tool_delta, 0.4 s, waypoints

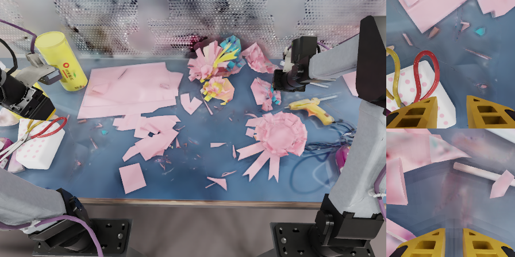R 312 529 587, 6 76 65, 99 2 -12, 10. L -373 399 348, 13 96 24, 89 0 -46, 22. Camera 546, -1 81 59, 100 1 0

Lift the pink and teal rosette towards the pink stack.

R461473475498495500499 L500500500500500500501
